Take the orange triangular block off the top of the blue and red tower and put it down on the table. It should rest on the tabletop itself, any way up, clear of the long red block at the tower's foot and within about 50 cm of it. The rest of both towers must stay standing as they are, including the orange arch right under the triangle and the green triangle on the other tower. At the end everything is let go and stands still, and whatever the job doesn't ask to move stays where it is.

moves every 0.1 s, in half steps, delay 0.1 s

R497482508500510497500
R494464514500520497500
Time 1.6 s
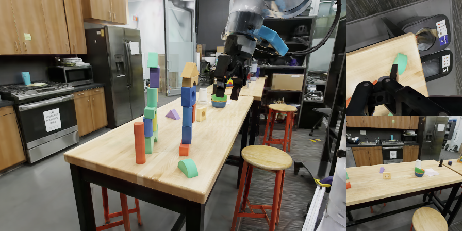C518 R537534388481597485437476426088e645470326

R488436531502534493500
R484414546500546489500
R481406561500552486500
R478408572499556482500
R475416583499556482500
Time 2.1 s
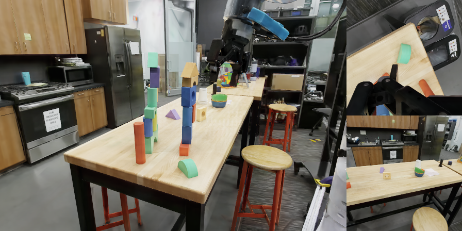C518 R534523394479597490422477442088e641468326

R472424589497556480500
R470436593497556480500
R469444594496554482500
R475458575497542483500
R475462575496542484500
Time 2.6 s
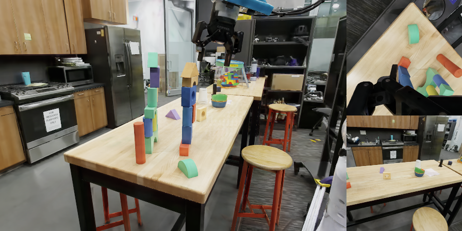C518 R529511409483598495406483470088e627462331

R473464579497544483500
R479468565497536486500
R476472573497540486500
R473474579497544486500
R479478568497536486500
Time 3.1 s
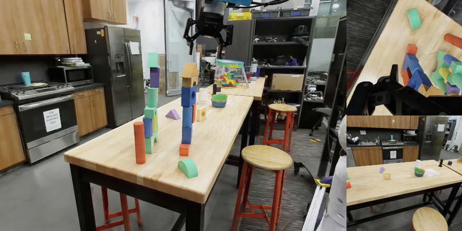C518 R524507421488599498401487494088e617458339

R475480575497538486500
R473482579497542486500
R478484569499538487500
R478488569499536487500
R479492562499532487500
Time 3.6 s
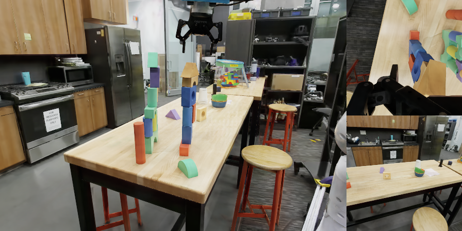C518 R519505434492600500402492517088e607456349

R482492556497530489500
R484492549497528489500
R490490538497522491500
R492490532499518493500
R495490527499516493500
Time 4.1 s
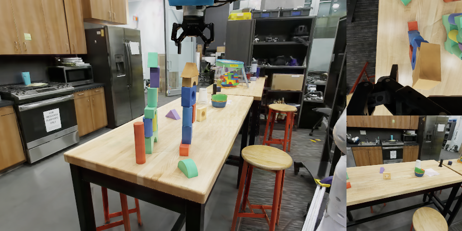C518 R516506443496600500405496531088e601457357

R497492523499514493500
R495492521499514493500
R495494521499514493500
R497494523499514493500
R498494518499512493500
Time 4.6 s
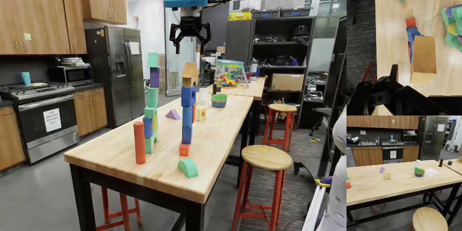C518 R514506447497600500408497538088e598457361

R501494513500508494500
R503494509499506496500
R504492504499504496500
R506492503499504496500
R504492501499504496500
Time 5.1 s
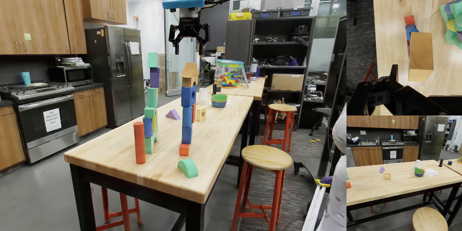C518 R514506449498600500409498541088e597458363

R504494501
R501496501
hold
hold
hold
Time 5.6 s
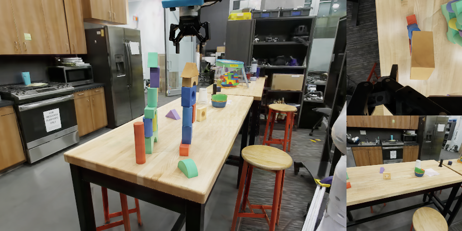C518 R514505449500600499409500542088e596458364

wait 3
R508520506
R515542513500502500500
R517564514
R513580513501502501500
R508564509
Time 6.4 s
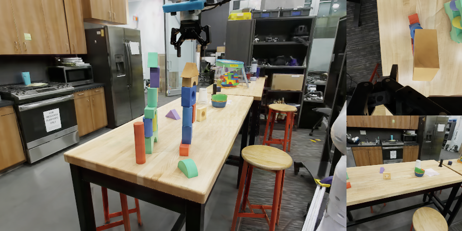C518 R516509450501600498410502543088e596458364

R504554504
R504542501
R504532501504500504500
R506526500504500504500
R506516500504500504460
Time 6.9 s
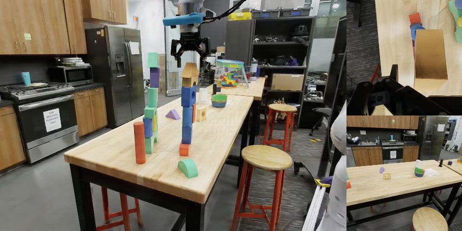C518 R516518451502600497410503544088e596458364

R506510500504500504460
R506506500504500504460
R506504500504500504460
R506504500504500504460
R506504497504500504460
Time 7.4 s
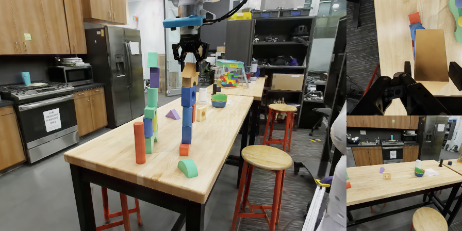C518 R516519451501600498410502544052e596458364

R506502494503498503460
R503500494501498501462
R500500494500498500463
R497500497500498500463
R494502500
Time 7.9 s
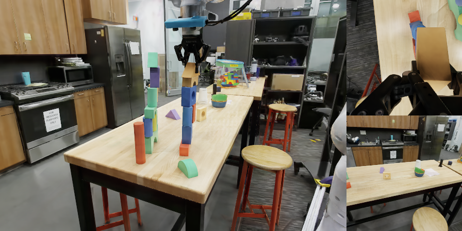C518 R517520451500600500410500544038e598457362

R496502501
R497500503
hold
R499490504
R497480503
R497458503
R499438501
R500446500
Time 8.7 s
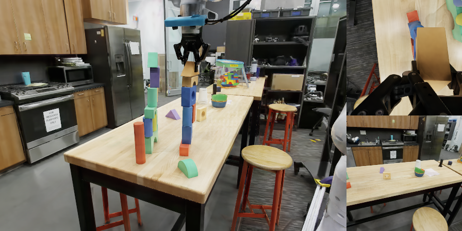C518 R516518451499600501410499544038e598457361

R501462499
R501480499
R503490497
R503494497
R503494497
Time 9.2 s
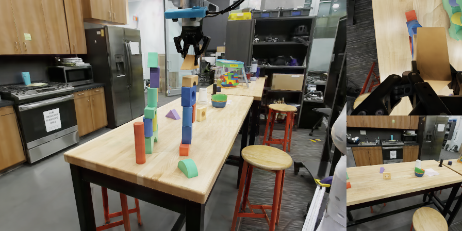C518 R516512451499600501410498544038e598457362

R500494500
R499496504
R499500504
R499502504
hold
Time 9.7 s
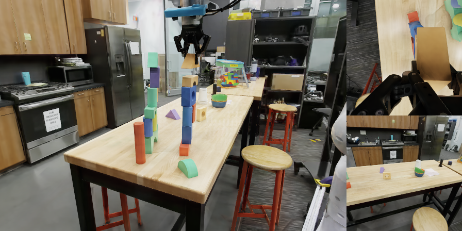C518 R517512451500600500410500544038e597458363

hold
hold
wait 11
R530498502
R556498506
R583500514
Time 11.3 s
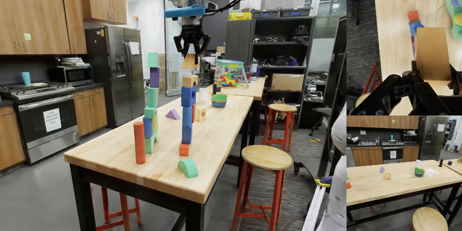C518 R518511452500600500410500544038e597458363

R599502518
R606506520
R582508513
R576514518
R575518525
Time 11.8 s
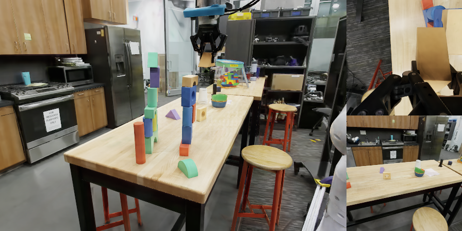C518 R534511456501600499410501544038e602457359

R579522535
R565520532
R560526542
R557530550
R563536559
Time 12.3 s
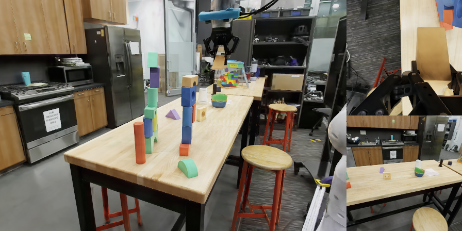C518 R547513461501600498410502544038e605456358

R549532550
R544540557
R539548566
R540556576
R532548567
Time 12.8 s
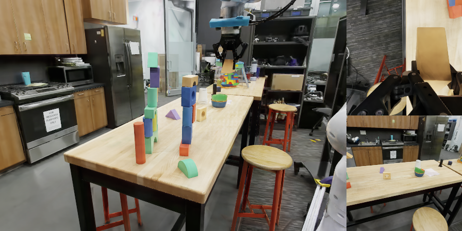C518 R557518469501600499410501544038e605457360

R527556571
R523560572
R521568580
R516556568
R512562569
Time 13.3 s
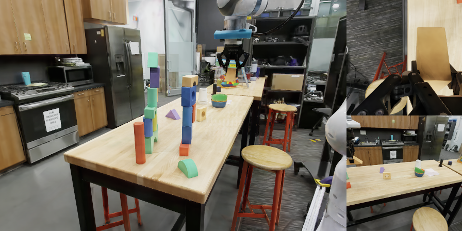C518 R563528479501600499410501544038e603458366

R506566569
R505574576
R502562565
R498568564
R493572565
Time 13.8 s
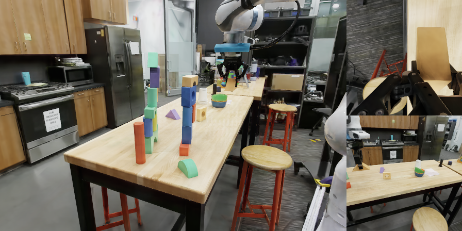C518 R566540487502600499410502543038e601459374

R489582566
R489568558501502507490
R485574556501502507490
R484578555501502507490
R479586556501502507490
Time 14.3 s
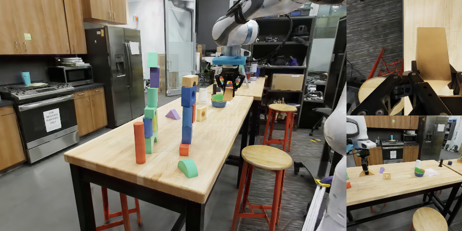C518 R566552494503600499410503543038e597462381

R482572548501502507490
R481578544501502504490
R480584542503502506490
R478594541503502506490
R480578534501502507490
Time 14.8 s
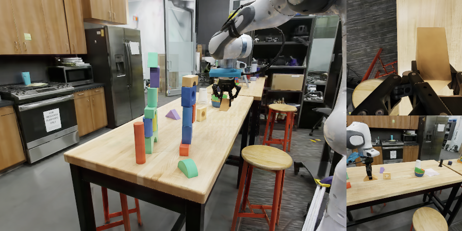C518 R564566500503600499410503543038e594466389

R483584525501502507490
R486586520501502507490
R487588515501504507490
R489582511501504507490
R490574510501504507490
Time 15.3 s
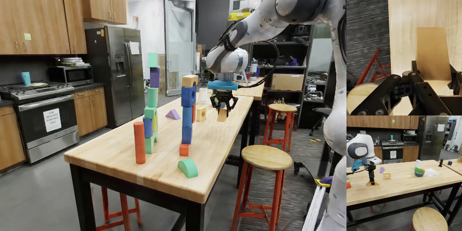C518 R563580502503600499410503543038e591470395

R490562507503502506490
R490552507503502506490
R491544506503502506490
R490538504501502507490
R490534504501502507490
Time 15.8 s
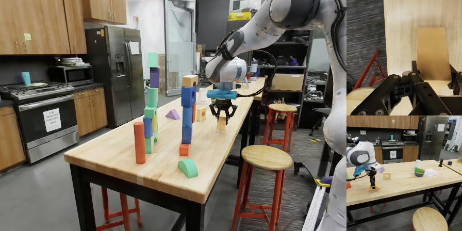C518 R563589503503600499410503542038e589473398

R490532504501504507490
R491532506501504507490
R491534506501504507490
R491530506503504506490
R491524506503502506490
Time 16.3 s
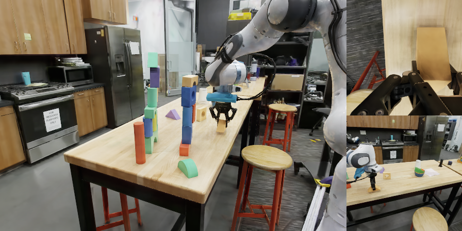C518 R562593503503600498410503542038e589474400

R491518506503502506490
R490514504501502507490
R490512504501504507490
R490512504501504507490
R493510504503502506490
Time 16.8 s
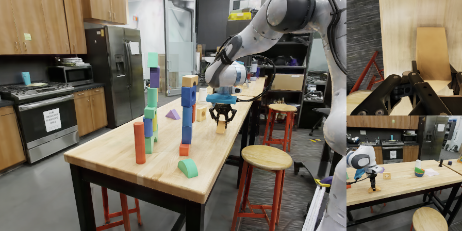C518 R562594503502600499410502543038e589475400

R497508503
R501506501
hold
R503500500500502500540
R503500500500500500540
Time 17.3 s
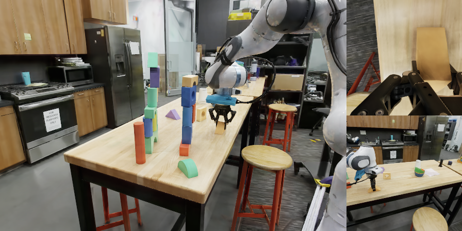C518 R561595503500600500410500543038e589475401

R501500499500500500540
R501500499499500499540
R499498499499500499533
R497498500499500499524
R500498500499500499515
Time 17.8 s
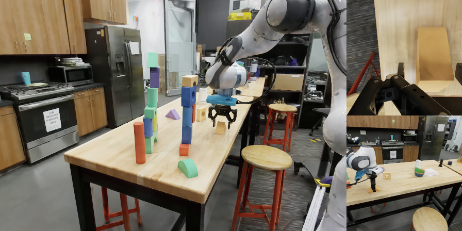C518 R561596503500600500410500544077e589475401

R500498500499500499507
hold
hold
hold
hold
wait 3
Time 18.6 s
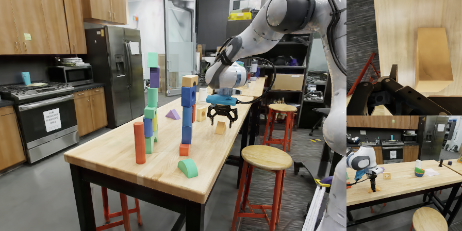C518 R561595503500600499410500544088e589475401

R501472501
R501446501
R501406501
R503374497
R504394493
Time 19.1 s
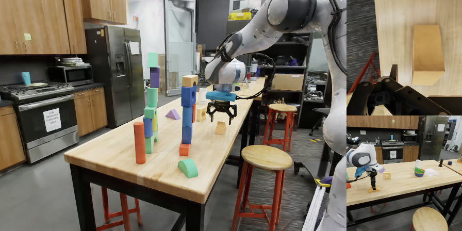C518 R561589504500600498410500543088e589474400

R506428489
R507466487
R506494489
R506504492
R506504492
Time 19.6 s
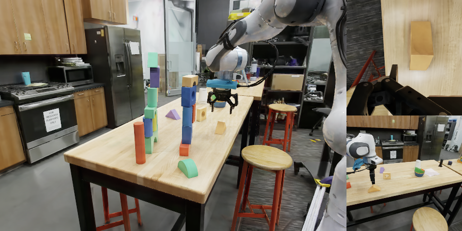C518 R561577504499600499410500543088e591471396

R504502493
R503500494
R501498496
R500496497
R500494500
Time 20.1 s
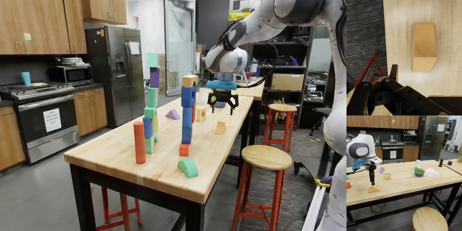C518 R561579503501600498410501543088e591471396

R500494500
R500496500
hold
hold
hold
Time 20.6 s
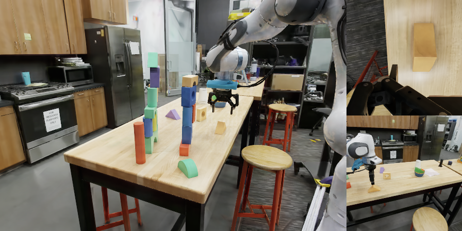C518 R561578503500600499410501544088e591470395

hold
hold
hold
hold
hold
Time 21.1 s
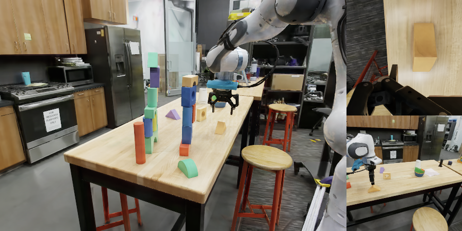C518 R561578503500600499410501544088e591470395

hold
hold
hold
hold
hold
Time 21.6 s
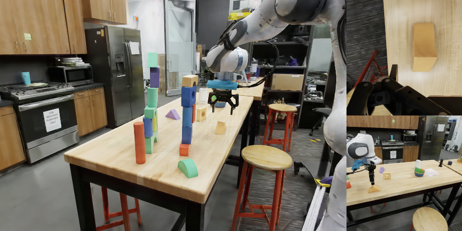C518 R561578503500600499410501544088e591470395

hold
hold
hold
hold
hold
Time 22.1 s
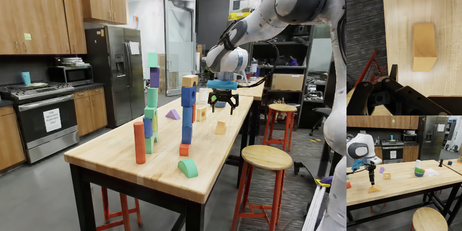C518 R561578503500600499410501544088e591470395

done
